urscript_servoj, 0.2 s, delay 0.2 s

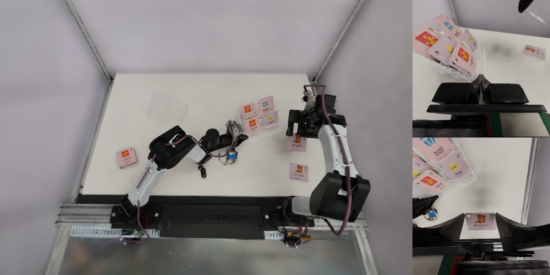R joints -12 77 65 -46 -7 -6, 307 -353 146, 53 1 -85, -6 -100 -5, 78. L joints -48 135 64 72 19 1, 349 -156 41, 39 -92 -5, -92 -39 -4, 0. Camera -179 11 941, 50 2 -87, 2 -100 -1
servoj([-0.2062, 1.3475, 1.1275, -0.8076, -0.1171, -0.1029]) # right
rq_move(36) # right
servoj([-0.8334, 2.3590, 1.1098, 1.2628, 0.3244, 0.0201]) # left
rq_move(255) # left

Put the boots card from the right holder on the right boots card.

servoj([-0.3638, 1.2871, 0.9955, -0.9712, -0.0521, -0.1627]) # right
rq_move(49) # right
servoj([-0.8319, 2.3654, 1.1081, 1.2111, 0.3269, 0.0153]) # left
